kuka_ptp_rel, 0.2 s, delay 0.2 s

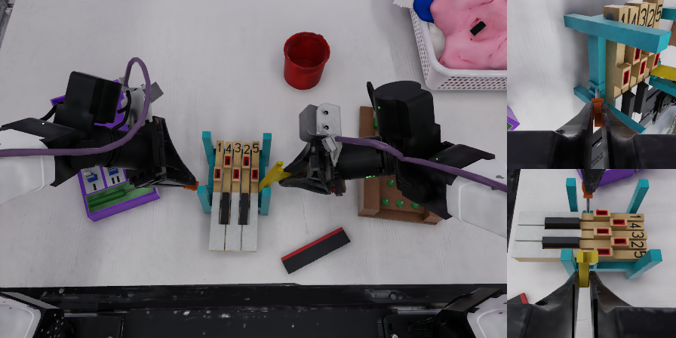R joints 25 79 36 4 -55 -35, 231 -53 126, 4 94 -34, 100 -4 0, 9. L joints -19 84 43 -18 33 -31, 250 110 81, 22 -66 -72, -3 -74 67, 7. Camera -3 6 699, 40 -1 -92, -1 -100 1

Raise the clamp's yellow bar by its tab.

R: PTP_REL {A1 -0.86, A2 0.94, A3 -1.69, A4 4.33, A5 -1.53, A6 1.28}
R: GRIP(3.4)
L: PTP_REL {A1 0.26, A2 0.16, A3 0.09, A4 -0.11, A5 0.29, A6 0.28}
L: GRIP(0.0)
